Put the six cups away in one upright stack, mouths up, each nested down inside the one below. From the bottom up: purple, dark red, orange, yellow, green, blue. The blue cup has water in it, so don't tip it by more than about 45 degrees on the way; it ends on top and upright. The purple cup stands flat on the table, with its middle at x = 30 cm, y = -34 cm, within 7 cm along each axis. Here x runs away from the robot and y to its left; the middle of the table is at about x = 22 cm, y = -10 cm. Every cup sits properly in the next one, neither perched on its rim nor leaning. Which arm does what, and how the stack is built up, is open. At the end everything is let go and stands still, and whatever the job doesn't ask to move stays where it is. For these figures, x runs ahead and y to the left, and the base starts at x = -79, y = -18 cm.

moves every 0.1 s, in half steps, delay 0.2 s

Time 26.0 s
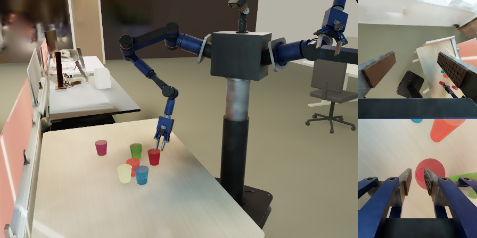C520 R469701667476593472407487534025 L649548579470582451406466499076 E453546

R502520500
R500514500
R500506500500500500475
R502502500500500500475
R502500500500500500487
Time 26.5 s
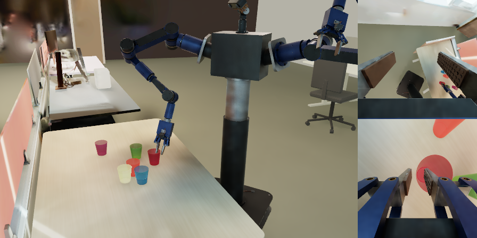C520 R469705667476593472407487534013 L649548579470582451406466499076 E453546

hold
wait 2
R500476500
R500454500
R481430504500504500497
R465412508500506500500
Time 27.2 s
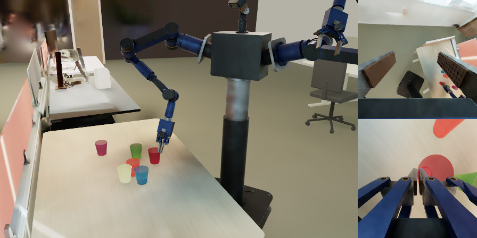C520 R470701668477593472407487534000 L649548579470582451406466499076 E453546

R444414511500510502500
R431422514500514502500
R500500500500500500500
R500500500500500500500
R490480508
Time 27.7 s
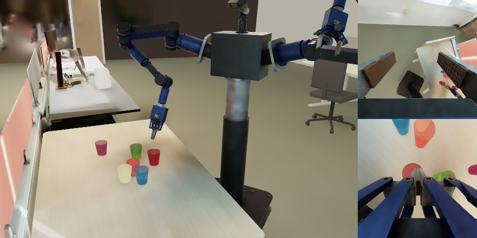C520 R460685670474593473409486540000 L649548578470582451406466500076 E453546

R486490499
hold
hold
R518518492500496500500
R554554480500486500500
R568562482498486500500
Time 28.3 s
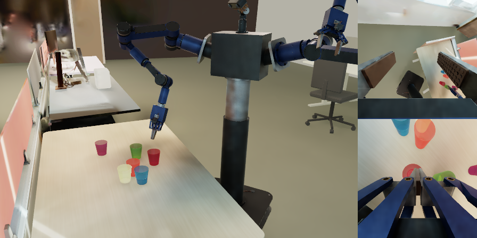C520 R461685670475593474409487540000 L649548579470582451406466499076 E453546

R541530493500494500500
R512506501
hold
hold
hold
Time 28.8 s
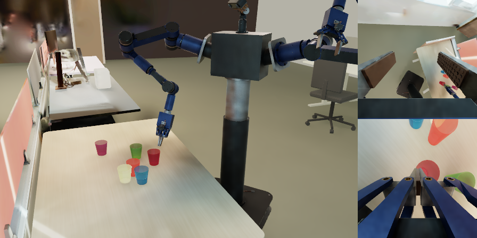C520 R469693668476593472407487534000 L649548579470582451406466499076 E453546

R500512498500500500526
R499522498500500500526
R498526500500500500520
R499526498
R500526500
R502526500
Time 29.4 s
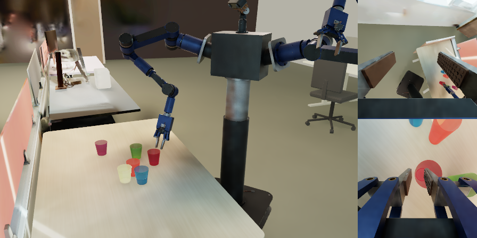C520 R469698667476593472407486534024 L649548579470582451406466500076 E453546

R502526500
R500526500
R500522500
R501516502
R500506500500500500475
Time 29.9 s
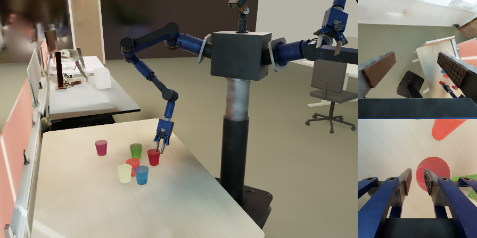C520 R469704667476593472407486534024 L649548579470582451406466500076 E453546

R500500500500500500475
R500500500500500500487
hold
hold
hold
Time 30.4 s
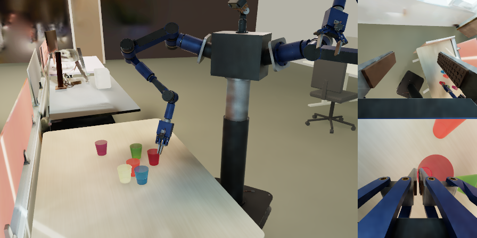C520 R469705667476593472407486534003 L649548579470582451406466500076 E453546

R500478500
R500454500
R483430504500504500497
R465412508500506500497
R444414511498510500497
R431422514498516500497
R432432516500514502497
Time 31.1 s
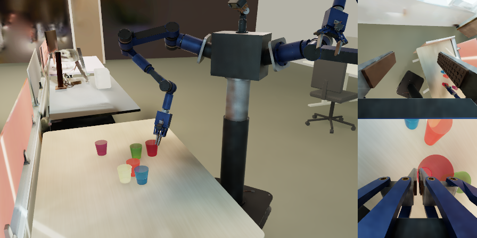C520 R463687669476593473409487538003 L649548579470582451406466499076 E453546

R441440513500512502497
R466466506500508500497
R490490500
hold
hold
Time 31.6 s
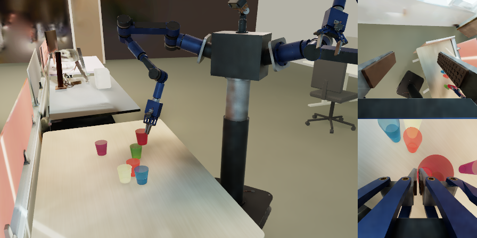C520 R451675672473593476412487547003 L649548578470582451406466500076 E453546

hold
R473510510502506500497
R400530531509524498497
R314540556514546495497
R247526574507560498497
R222496585497562505497
R243470581491554510497
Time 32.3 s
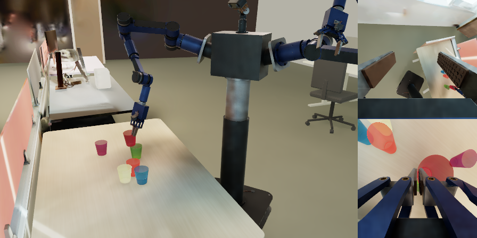C520 R417682681472595489429487569003 L649548579470582451406466499076 E453546

R329466557492534508497
R432482527497514505497
R488496507
hold
hold
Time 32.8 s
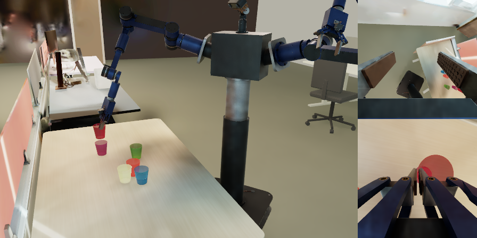C520 R380677694464593493451487586003 L649548578470582451406466500076 E453546

hold
R500510500
R500522500
R500526500
R500524502
R500524502
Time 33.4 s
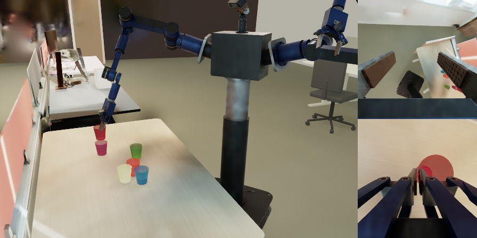C520 R380681694464593493451487586003 L649548578470582451406466500076 E453546

R500524500
R502526500
R502526500
R502524500
R500524500
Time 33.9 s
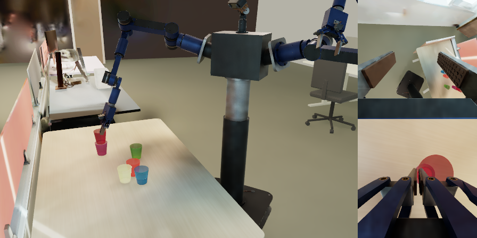C520 R380687694464593493451487586003 L649548578470582451406466500076 E453546

R500526502
R502526500
R502524500
R500524500
R500526500
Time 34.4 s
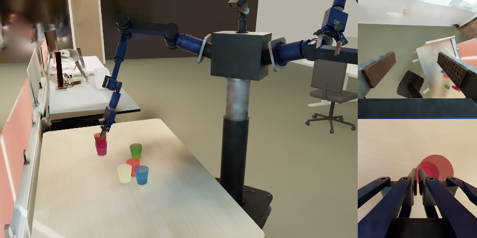C520 R380694694464593493451487586003 L649548578470582451406466500076 E453546

R502526500
R502520500
R500514500
R500508500500500500523
R500502500500500500523
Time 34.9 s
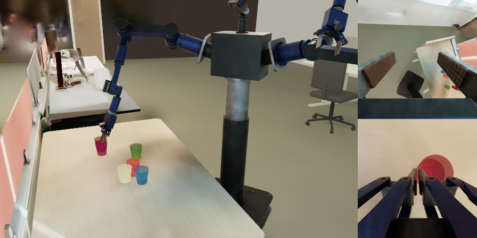C520 R380700694464593493451487586003 L649548578470582451406466500076 E453546

R500500500500500500518
hold
hold
hold
hold
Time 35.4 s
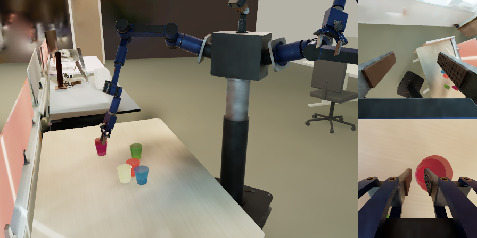C520 R380700694464593493451487586024 L649548578470582451406466500076 E453546

R500480500
R500462500
R506448491500496500500
R516442485500492500500
R509466490
R499492496
hold
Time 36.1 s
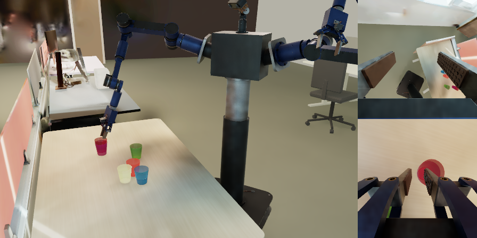C520 R382689692464593492448487584024 L649548578470582451406466500076 E453546

hold
R514504485500494498500
R554518439503476497500
R606532386503456497500
R652534347501440494500
R681526329499430496500
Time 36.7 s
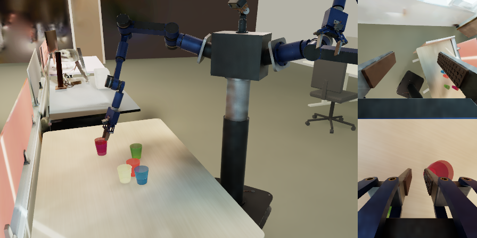C520 R393693680467594488434486573024 L649548578470582451406466500076 E453546

R692512334496430499500
R685500355496436501500
R652492390495448503500
R596492435496468501500
R537496476498488500500
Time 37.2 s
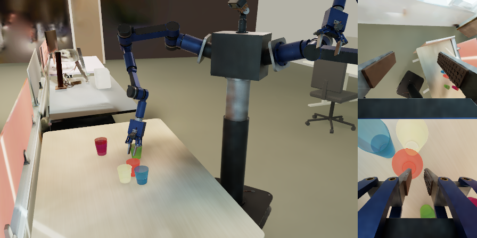C520 R436696643479594471404487526024 L649548578470582451406466500076 E453546

R505498495
hold
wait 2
R498510500
R500518500
R500520502
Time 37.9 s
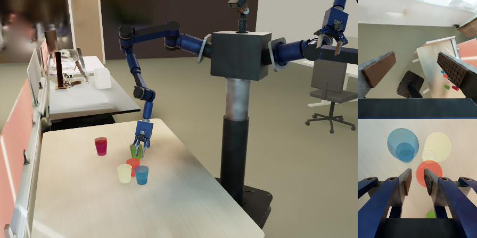C520 R444696637482593468402487517024 L649548579470582451406466499076 E453546

R498520501
R500520500
R502522500
R502522500
R500520500
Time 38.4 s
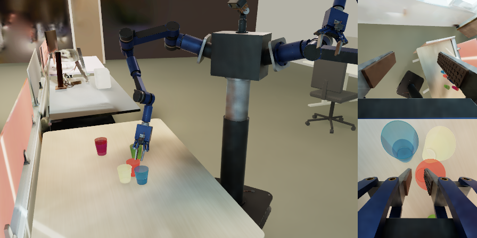C520 R443701637482593468402487516024 L649548579470582451406466499076 E453546

R500516500
R502514500
R502508500500502500475
R500502502500502500475
R500500500500500500487
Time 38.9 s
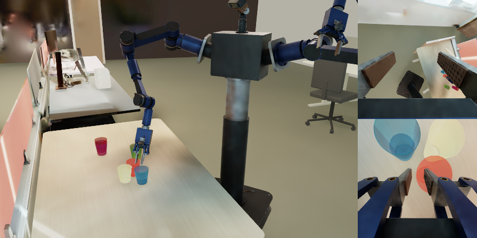C520 R444705637482593468402487517013 L649548579470582451406466499076 E453546

hold
hold
hold
R500478500
R500456500
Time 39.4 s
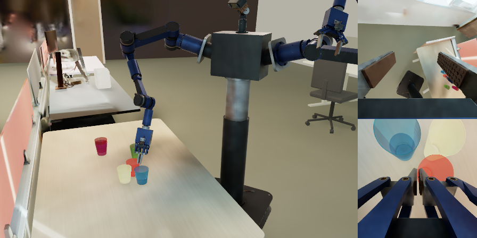C520 R444705637482593468402487517003 L649548579470582451406466499076 E453546

R496426499
R493404502
R473406516500510500497
R454414530500520500497
R450428535500520502497
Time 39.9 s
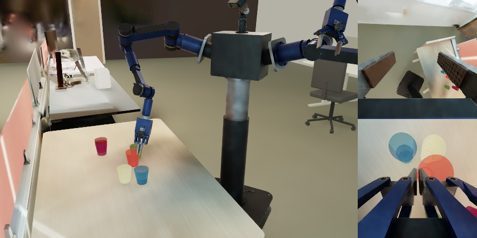C520 R442686639481593469403487520003 L649548579470582451406466499076 E453546

R455440532498520501497
R475468517498510500497
R493492504
hold
hold
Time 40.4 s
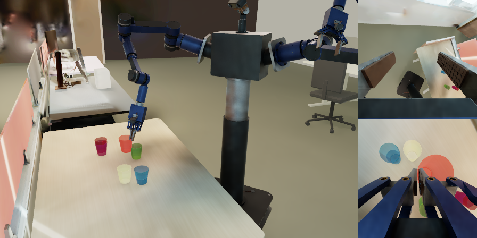C520 R433674646477593471406487532003 L649548579470582451406466499076 E453546

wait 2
R464506522502516499497
R377516583505554497497
R293518656505592497497
R258504704502608500497
R282484706501598506497
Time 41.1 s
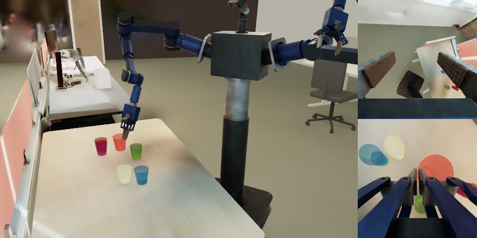C520 R409677663471594484425488565003 L649548579470582451406466499076 E453546

R362478643500562508497
R446488559499522504497
R489498512
hold
hold
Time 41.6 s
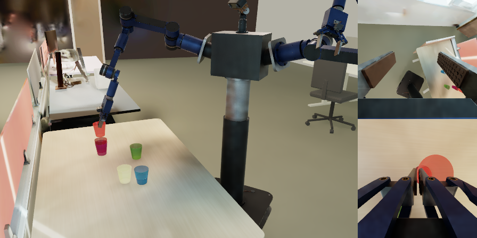C520 R378674694463593499466487593003 L649548578470582451406466500076 E453546

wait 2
R500510500
R500522502
R502526500
R502526500
R502526500
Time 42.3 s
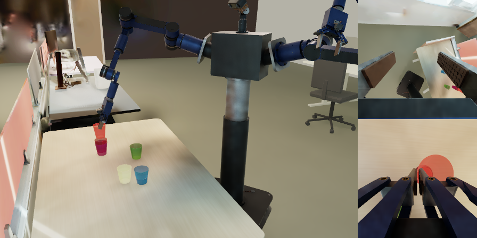C520 R378678694463593499466487593003 L649548578470582451406466500076 E453546

R502526500
R500526500
R500526502
R501526502
R502526500
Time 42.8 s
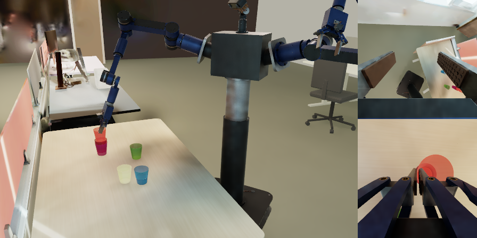C520 R378685694463593499466487593003 L649548578470582451406466500076 E453546

R502526500
R500526500
R500526500
R502526500
R502520500
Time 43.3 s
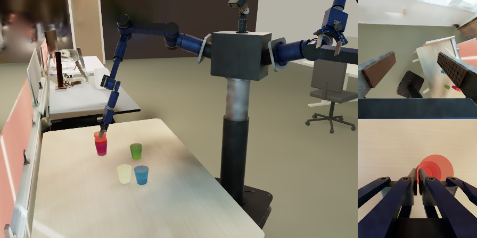C520 R378692694463593499466487593003 L649548578470582451406466500076 E453546

R502516500
R500508500500500500523
R500502500500500500523
R500500500500502500518
hold
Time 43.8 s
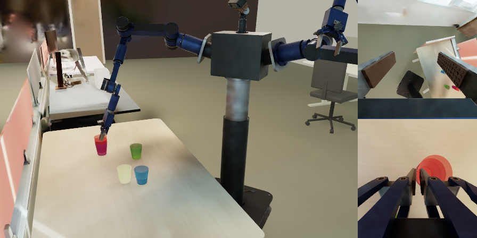C520 R378695694463593499466487593022 L649548578470582451406466500076 E453546

hold
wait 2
R500480500
R500462500
R504450491500498500500
R511444480498496500500
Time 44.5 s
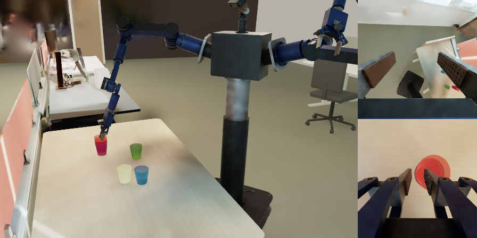C520 R379691694463593500467487593024 L649548578470582451406466500076 E453546

R506466485
R499490498
hold
hold
R509506481499498498500
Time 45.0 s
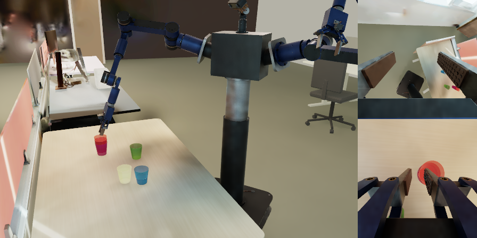C520 R380684691464593498465488593024 L649548578470582451406466500076 E453546

R529520433495490495500
R558534378489482493500
R589540334484476490500
R615538312480472489500
R630530311480472489500
R628518333484474490500
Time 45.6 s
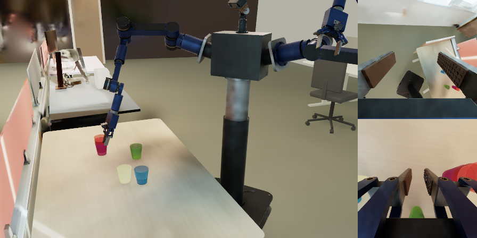C520 R397692658472594482449501586024 L649548578470582451406466500076 E453546

R612510368487478493500
R573504421493486494500
R527500472
R505500495
hold
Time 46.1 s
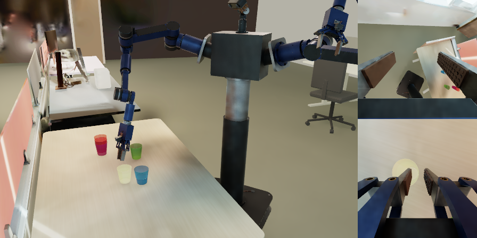C520 R421695628482593469436513576024 L649548579470582451406466499076 E453546

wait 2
R498508500
R496518499
R498522500
R498520500
R500520500
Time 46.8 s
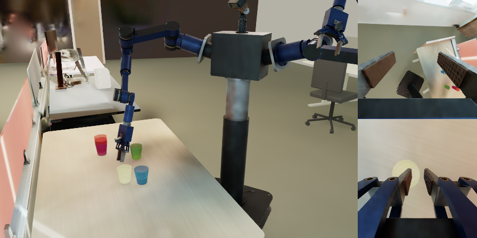C520 R420698627482593469436513576024 L649548579470582451406466499076 E453546

R500522500
R502522500
R502520500
R502518500
R502516500
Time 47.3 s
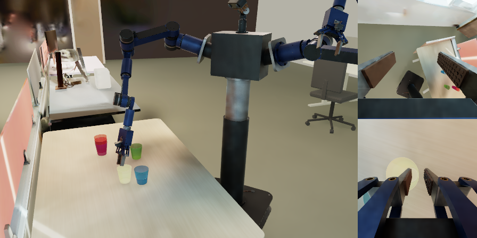C520 R420703627482593469436513576024 L649548579470582451406466499076 E453546

R500508500500500500475
R500502500500500500475
R500500500500500500487
hold
hold
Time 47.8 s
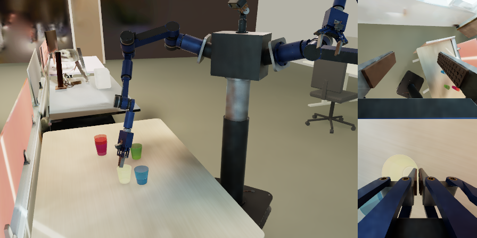C520 R420705627482593469436513576003 L649548579470582451406466499076 E453546

hold
R500476500
R500452500
R499422498
R496400499
R487396511498504501497
